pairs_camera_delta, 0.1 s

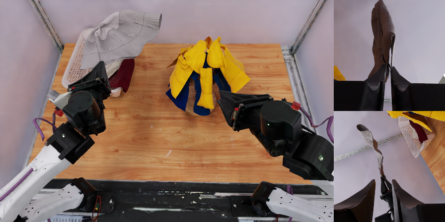R 153 -35 674, -31 -62 72, -4 77 64, 25. L -194 -127 733, -24 -84 49, -17 -46 -87, 7. Camera 962, -2 -50 -87

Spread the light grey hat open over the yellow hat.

R: position x=+0 y=+0 z=+0 rotation rx=+0.0 ry=+0.0 rz=+0.0 grip=+1 | L: position x=-8 y=+5 z=+9 rotation rx=-0.6 ry=-0.5 rz=-2.6 grip=-3
